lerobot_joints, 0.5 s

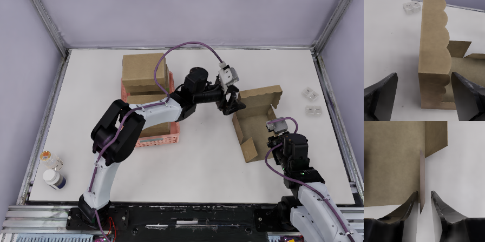R joints 5 41 11 -6 7 -20, 239 -315 54, 81 -4 -59, 20 -92 34, 17. L joints -42 123 85 26 34 5, 381 -166 160, 23 -96 -16, -97 -24 4, 67. Camera -175 11 956, 50 2 -87, 1 -100 -2
{"right_j1.pos": 4.7, "right_j2.pos": 40.8, "right_j3.pos": 11.0, "right_j4.pos": -6.4, "right_j5.pos": 6.5, "right_j6.pos": -19.8, "right_grip.pos": 20, "left_j1.pos": -42.4, "left_j2.pos": 123.0, "left_j3.pos": 84.9, "left_j4.pos": 26.4, "left_j5.pos": 33.5, "left_j6.pos": 4.8, "left_grip.pos": 77}

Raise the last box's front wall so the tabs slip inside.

{"right_j1.pos": 4.7, "right_j2.pos": 40.9, "right_j3.pos": 11.0, "right_j4.pos": -6.4, "right_j5.pos": 6.5, "right_j6.pos": -19.8, "right_grip.pos": 20, "left_j1.pos": -42.6, "left_j2.pos": 123.2, "left_j3.pos": 85.1, "left_j4.pos": 24.4, "left_j5.pos": 35.1, "left_j6.pos": 5.7, "left_grip.pos": 78}
